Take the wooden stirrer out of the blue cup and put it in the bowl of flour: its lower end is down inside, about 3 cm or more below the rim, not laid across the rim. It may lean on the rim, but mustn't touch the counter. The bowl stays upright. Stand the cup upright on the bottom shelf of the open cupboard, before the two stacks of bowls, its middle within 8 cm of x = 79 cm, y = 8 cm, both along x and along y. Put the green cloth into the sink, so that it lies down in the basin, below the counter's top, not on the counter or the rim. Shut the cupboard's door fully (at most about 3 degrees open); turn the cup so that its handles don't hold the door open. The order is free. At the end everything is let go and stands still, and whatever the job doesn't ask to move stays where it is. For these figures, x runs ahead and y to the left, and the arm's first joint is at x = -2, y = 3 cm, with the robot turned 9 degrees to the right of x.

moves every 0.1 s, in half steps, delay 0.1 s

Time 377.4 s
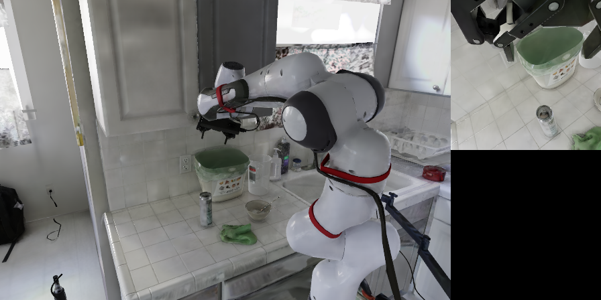C519 R489591533480588544403476503089e553527397

R550582506484514497500
R544564506488512498500
R544566508488514498500
R544570508488514498500
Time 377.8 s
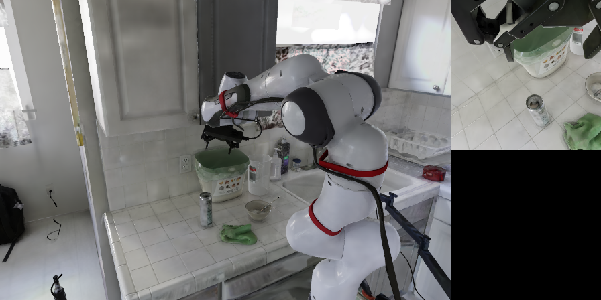C519 R493602534482591537403477509089e554527402

R548580508486516495500
R542564508488512498500
R542566510488512498500
R544570512488514498500
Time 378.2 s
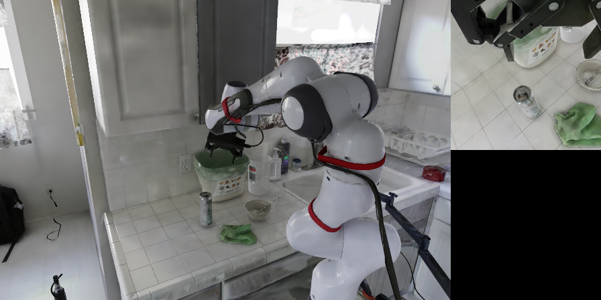C519 R497613535485594531403480515089e555527408

R548580510486516497500
R538564507488512500500
R538566509488512500500
R540570512488514500500
